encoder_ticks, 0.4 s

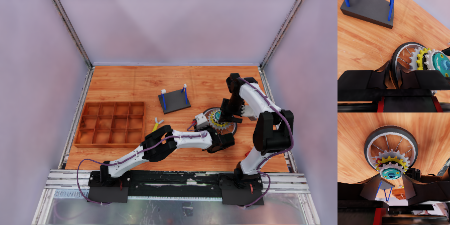R joints 7 97 76 -71 1 111, 301 -239 101, -4 -2 -100, -97 25 3, 69. L joints -74 146 116 -54 -67 -103, 274 -143 27, 90 21 -39, 35 -89 31, 23. Camera -181 8 936, 51 3 -86, 2 -100 -2
2126,3149,2910,1244,2065,3314,69,1202,3707,3366,1437,1282,876,23

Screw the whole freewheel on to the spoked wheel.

2126,3149,2909,1246,2065,3314,83,1202,3707,3366,1437,1282,876,18
